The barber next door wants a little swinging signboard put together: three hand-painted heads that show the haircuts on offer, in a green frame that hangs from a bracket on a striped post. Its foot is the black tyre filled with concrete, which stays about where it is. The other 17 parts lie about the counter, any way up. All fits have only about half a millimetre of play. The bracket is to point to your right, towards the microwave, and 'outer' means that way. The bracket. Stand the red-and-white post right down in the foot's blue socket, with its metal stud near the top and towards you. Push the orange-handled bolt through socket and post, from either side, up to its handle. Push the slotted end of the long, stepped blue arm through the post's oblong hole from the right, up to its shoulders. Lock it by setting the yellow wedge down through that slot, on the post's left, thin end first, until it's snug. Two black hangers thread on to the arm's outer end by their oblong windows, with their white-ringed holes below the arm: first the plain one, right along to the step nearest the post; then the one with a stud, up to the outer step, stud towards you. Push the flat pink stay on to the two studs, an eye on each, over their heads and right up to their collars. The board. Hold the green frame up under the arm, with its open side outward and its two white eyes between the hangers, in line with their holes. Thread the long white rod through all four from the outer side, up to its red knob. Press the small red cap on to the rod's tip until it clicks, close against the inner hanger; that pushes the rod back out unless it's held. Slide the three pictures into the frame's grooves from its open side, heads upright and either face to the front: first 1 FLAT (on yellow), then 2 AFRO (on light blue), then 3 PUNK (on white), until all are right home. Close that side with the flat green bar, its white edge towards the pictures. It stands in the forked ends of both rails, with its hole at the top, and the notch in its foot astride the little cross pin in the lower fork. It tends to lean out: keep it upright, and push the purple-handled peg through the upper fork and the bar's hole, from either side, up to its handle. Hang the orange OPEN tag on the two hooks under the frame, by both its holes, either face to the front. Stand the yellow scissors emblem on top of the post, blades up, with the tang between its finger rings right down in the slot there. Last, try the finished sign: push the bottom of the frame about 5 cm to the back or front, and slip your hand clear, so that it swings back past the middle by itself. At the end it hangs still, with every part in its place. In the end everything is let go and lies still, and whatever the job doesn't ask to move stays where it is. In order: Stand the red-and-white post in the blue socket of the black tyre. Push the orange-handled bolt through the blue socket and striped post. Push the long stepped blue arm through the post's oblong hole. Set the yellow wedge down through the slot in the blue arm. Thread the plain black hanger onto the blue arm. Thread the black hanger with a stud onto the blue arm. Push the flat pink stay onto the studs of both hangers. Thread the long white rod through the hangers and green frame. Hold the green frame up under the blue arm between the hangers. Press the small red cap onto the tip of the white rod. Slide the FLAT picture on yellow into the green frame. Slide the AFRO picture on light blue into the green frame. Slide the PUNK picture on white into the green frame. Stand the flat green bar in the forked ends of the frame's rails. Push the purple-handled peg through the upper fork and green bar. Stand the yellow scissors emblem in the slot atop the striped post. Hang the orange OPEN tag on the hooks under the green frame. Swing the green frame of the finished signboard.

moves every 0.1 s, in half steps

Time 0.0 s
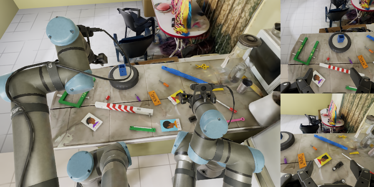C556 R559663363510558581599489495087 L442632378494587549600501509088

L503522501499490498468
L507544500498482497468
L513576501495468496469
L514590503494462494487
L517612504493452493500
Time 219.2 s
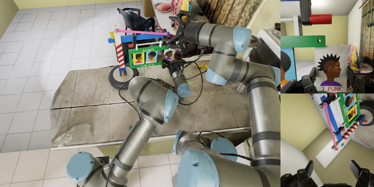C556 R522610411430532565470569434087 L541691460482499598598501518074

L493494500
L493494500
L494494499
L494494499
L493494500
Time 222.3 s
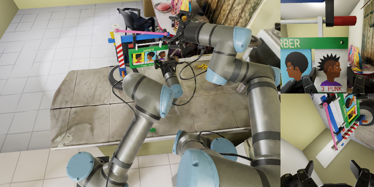C556 R522610411430532565470569434087 L530690458482499598598501518074

hold
hold
L500502500498502501514
L500502500498502501514
L500502500498500501514
L500500500500500500510
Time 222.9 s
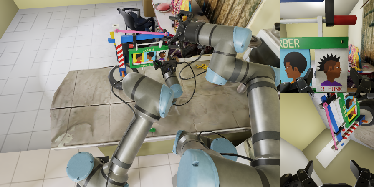C556 R522610411430532565470569434087 L530690458482499598598501518088

hold
hold
hold
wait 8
L497500499500488500500
L494500499500478500500
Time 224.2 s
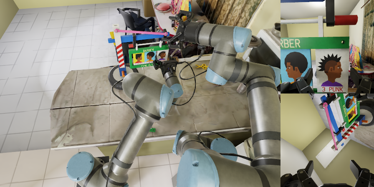C556 R522610411430532565470569434087 L529690458479499598598502521088

L489500498502476499500
L485502495500482500500
L476502496500490500500
L472502494
L467502493
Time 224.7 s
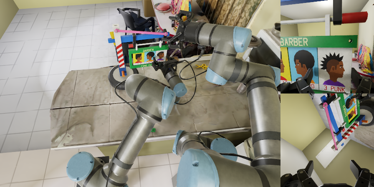C556 R522610411430532565470569434087 L525690457469499595595502531088

L465496494
L478496495
L490496499
L500496500
L500496500
hold
L500496500
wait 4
L509500480
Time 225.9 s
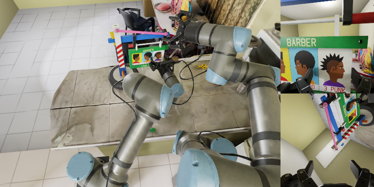C556 R522610411430532565470569434087 L521690456469499595595501531088

L517500460
L522502435499502498500
L524502427498502497500
L510500427492506491465
L495500434490508488465
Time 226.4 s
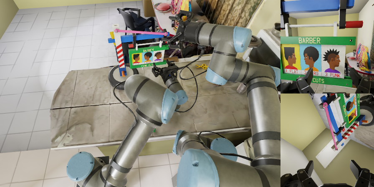C556 R522610411430532565470569434087 L525690442471502596596499529078

L473502432479512478466
L465504425474512471483
L452510407463510462500
L448514398458506458500
L445522386452498452500
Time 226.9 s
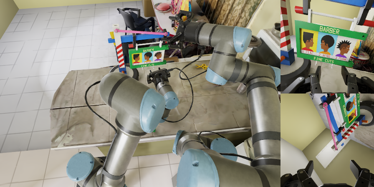C556 R522610411430532565470569434087 L515692422483533593595480525052

L449526385452492452500
L451532384451482453500
L454534385450478456500
L455538384449472459500
L458540384451470461500
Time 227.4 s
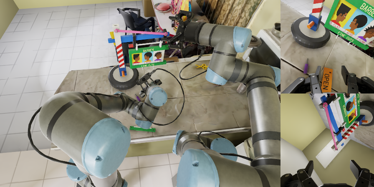C556 R522610411430532565470569434087 L506698399489568573580463547052

L458544384453464464500
L460546383454462466500
L463548384454458470500
L464550383453456471500
L465550384453452476500
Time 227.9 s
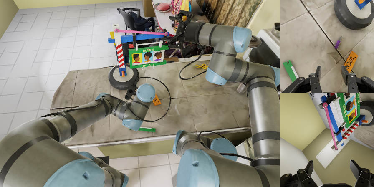C556 R522610411430532565470569434087 L496709369493593535547472584052

L465552384453452478500
L471548393457454482500
L473546400461458485500
L480538422470466491500
L483532437475474495500
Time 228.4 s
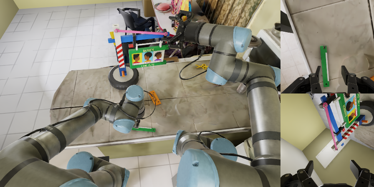C556 R522610411430532565470569434087 L490718349499600506516494599052

L492518465486486497500
L495508484494494499500
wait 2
L501502497
L501504497
L499502498
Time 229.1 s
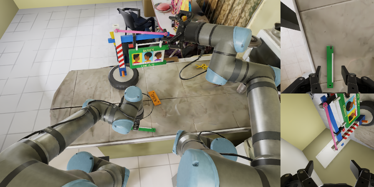C556 R522610411430532565470569434087 L489720345500600501510499600052

L499502498
hold
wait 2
L500522500
L500544500
L500560500
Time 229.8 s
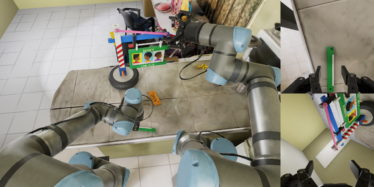C556 R522610411430532565470569434087 L489725345500600501510499600052

L500560500
L500554500
L500550500
L500528500500500500460
L500514500500500500460
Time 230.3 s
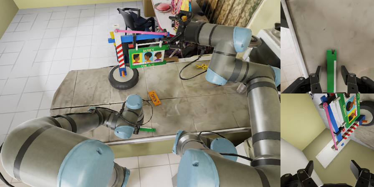C556 R522610411430532565470569434087 L489735345500600501510499600052

L498500501500500500460
L500500500500500500466
L500500500500500500478
L500500500500500500478
L500500500500500500478
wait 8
L500478500
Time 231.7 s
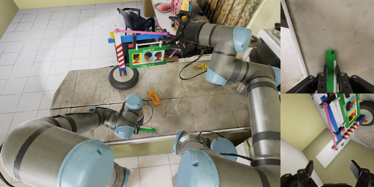C556 R522610411430532565470569434087 L489735344500600500510500600022

L500456500
L501432509501498497490
L502424513
L506420534499490491490
L508420549500484488490
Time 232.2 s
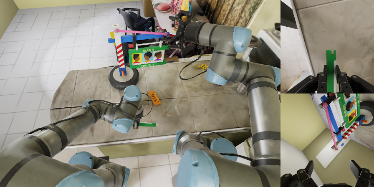C556 R522610411430532565470569434087 L489722346501600500508500600022

L511414576500476481490
L513406587500472481490
R499516498509498492460 L516400597499470477490
R495530496517494486460 L514400596499470477490
R490552495529490474460 L513400597499470477490
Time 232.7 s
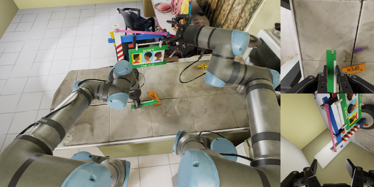C556 R522613410431531565476575439063 L493698368519598502484501599022

R486560493535486470460 L514402596499470479490
R483576492543484463474 L516402597497468478490
R482582490546482461483 L516402597499470477490
R481586489548482457493 L513400597499468477490
R481586489548482457500 L513400597500470478490
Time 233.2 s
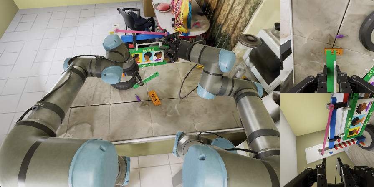C556 R518630408432529567509594468030 L496676390535593508461507592022

R481586489549482458500 L513408589499472479490
R481586489549480458500 L512418581500476481490
R483578489544482462500 L510436563497480485490
R485570491539484465500 L508448552500484488490
R488554493530488473500 L504474528498492494490
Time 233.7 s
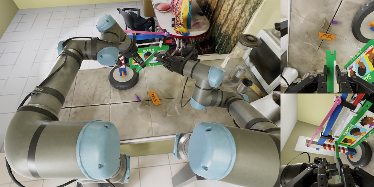C556 R515647406431526567538593503030 L498660404544589513448513584022

R490544495525490479500 L502488513
R493522497512496490500 L498500501
R496510498505498497500
hold
hold
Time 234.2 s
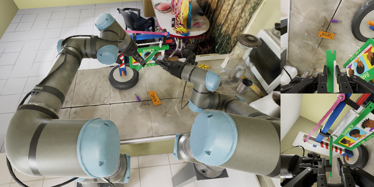C556 R513652406430525567545588514030 L498659406545588514447514584022

hold
hold
R487506513
R473510525499500498500
R464514533
R466510532
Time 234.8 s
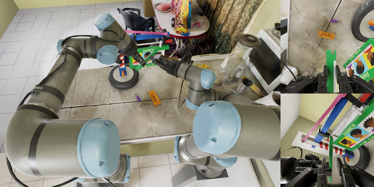C556 R509654410430526567546588514030 L498659406545588514447514584022

R469510530
R471508529
R482506516500500500470
R493502507500500500470
R500500500500500500471
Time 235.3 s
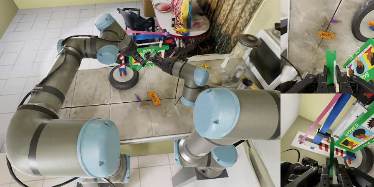C556 R505655414431526567546588514014 L498659406545588514447514584022

R500500500500500500486
R499500498500500500492
R499500498500500500492
R500500500500500500492
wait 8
L501500502500500500518
L500500500500500500518
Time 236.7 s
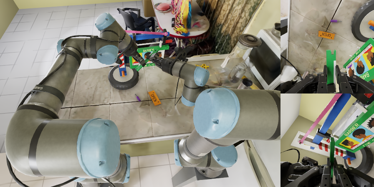C556 R505655414430526567546588514008 L498659406545588514447514584026

L500500500500500500518
L500498500500500500510
hold
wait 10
L491480497
L480460494
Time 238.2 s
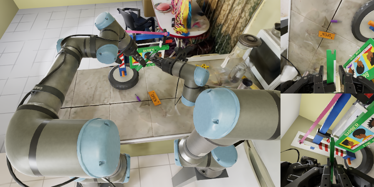C556 R505655414430526567546588514008 L497657406545588513447514584040

L467438490
L465432487502498499500
L471442478502492499500
L479456471503486501500
L492484455501476502500
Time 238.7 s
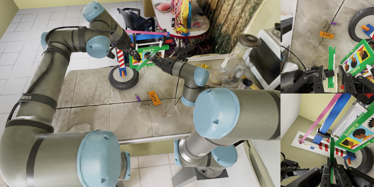C556 R505655414430526567546588514008 L491645401544588517442513581040

L499502443502468503500
L507526431502452503500
L510538424503444505500
L511560429503436505500
L509572437503434505500
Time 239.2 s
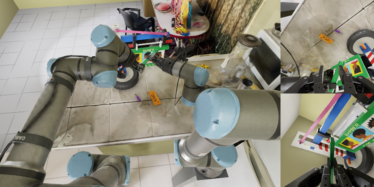C556 R505655414430526567546588514008 L492650387532589533417509556040

L507594455503432505500
L506606465503432505500
L504624483503432505500
L504638495503432505500
L502644511503438505500
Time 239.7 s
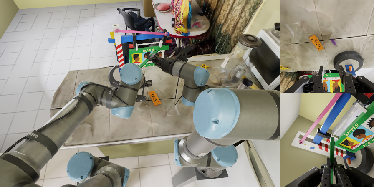C556 R505655414430526567546588514008 L494678381503588547400504499040

L500644519503444505500
L498640530502450503500
L498640534502450503500
L498628534501458504500
L497618533501462504500
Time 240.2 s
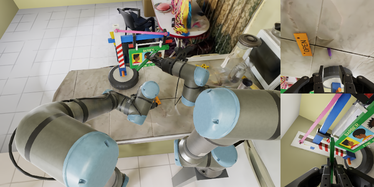C556 R505655414430526567546588514008 L493709388482587546408501461040

L498590530501472502500
L500574526501478502500
L500538514501490502500
L501518504
hold
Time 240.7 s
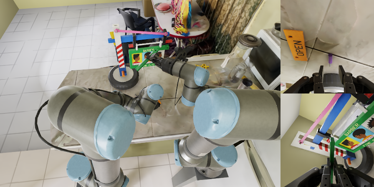C556 R505655414430526567546588514008 L493720392475586544413501450040

hold
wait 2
L494520509
L489538519
L484554527500498500500
L484554527
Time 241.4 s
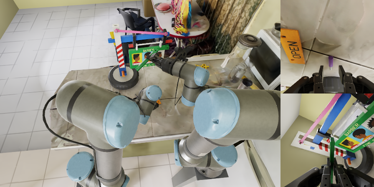C556 R505655414430526567546588514008 L491727395475586544413501450040

L485550524
L487544520
L493526512499500498460
L497512507499500498460
L499500503500500500462
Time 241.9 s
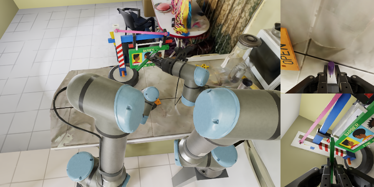C556 R505655414430526567546588514008 L490734398476587544414501450022

L499500503500500500479
L499500503500498500486
L501500502500500500486
L500500500498500501486
hold
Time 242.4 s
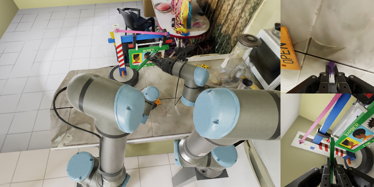C556 R505655414430526567546588514008 L489734399475587543414500450014

hold
hold
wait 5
R504508514485504507492
R509518528473506513492
R517530544454512521492
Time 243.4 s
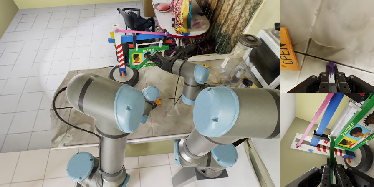C556 R506658417431530566541591502008 L489734398475587543414500450014

R519538547447514525492
R524542544438518529492
R525546539436518530492
R527544523433520529492
R527544516434522531492
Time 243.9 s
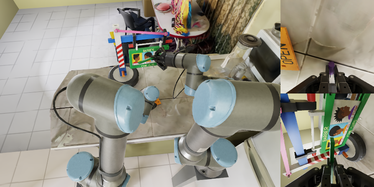C556 R511668425431545557518586453008 L489734398475587543414500450014

R528542503433524529492
R529540498435524528492
R530540488434524526492
R531538485436526527492
R531536478435528525492
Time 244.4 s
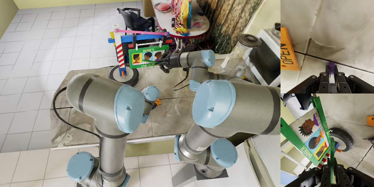C556 R518678424430557543488550414008 L489734398475587543414500450014

R530534473435528525492
R530532466434528524492
R530530466434530524492
R531528463433530522492
R531526463435530521492
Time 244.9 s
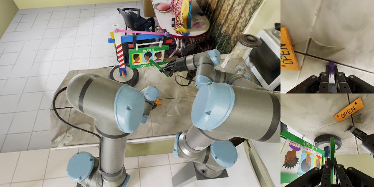C556 R525686416427563528462497408008 L489734398475587543414500450014

R530524462435530521492
R530522462435532521492
R529520464434532519492
R530518466434532516492
R528514470433532515492
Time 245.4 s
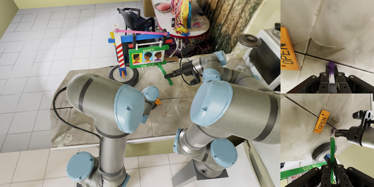C556 R532691407423562513446446435008 L489734398475587543414500450014

R528514473433532515492
R526512481432530516492 L500478500
R526510485432530513492 L500456500
R526506495432530513492 L505434504502500499490
R523504499431530511492 L509430506502500496490
